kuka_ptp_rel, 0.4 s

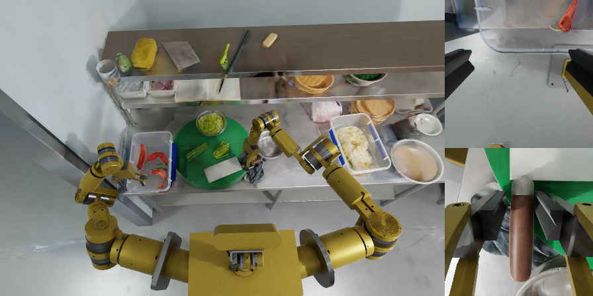R joints -19 95 56 -22 36 92 -79, 472 -73 86, -9 9 -99, 93 37 -5, 31. L joints 34 48 -62 -113 -77 136 -69, 345 499 180, -3 4 -100, 2 -100 -4, 91. Camera -103 47 1418, 46 0 -89, -3 -100 -2

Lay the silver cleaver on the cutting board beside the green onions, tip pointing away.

R: PTP_REL {A1 -0.79, A2 -0.65, A3 -0.56, A4 -2.88, A5 0.28, A6 1.11, A7 1.77}
R: GRIP(40.7)
